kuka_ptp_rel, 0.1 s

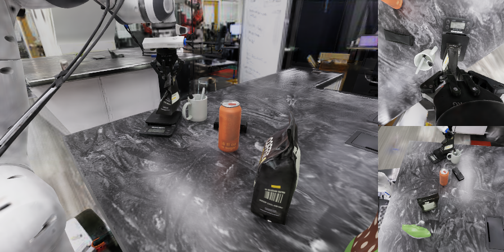R joints 4 10 21 -96 -3 110 -13, 585 246 165, 6 4 -100, -60 80 -1, 19. Camera 21 -360 377, 66 60 -45, 66 -75 -3

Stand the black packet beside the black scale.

PTP_REL {A1 -0.01, A2 -0.01, A3 0.00, A4 -0.12, A5 0.02, A6 0.15, A7 -0.01}
GRIP(0.0)
